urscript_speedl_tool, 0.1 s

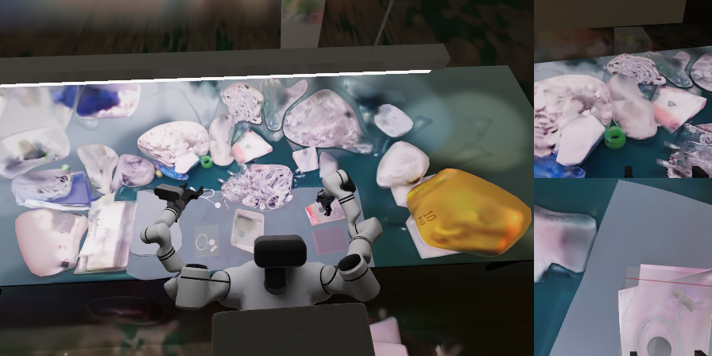R 262 1316 535, 1 100 6, 39 5 -92, 63. L -313 1156 559, 20 56 81, 97 -1 -23, 64. Camera 1376, 0 89 46, 100 0 0

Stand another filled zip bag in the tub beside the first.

speedl(in_tool([0.006, -0.004, 0.092, -0.04, -0.08, 0.04]), a=5) # right
rq_move(1) # right
speedl(in_tool([0.000, 0.000, 0.000, 0.00, 0.00, 0.00]), a=5) # left
rq_move(0) # left
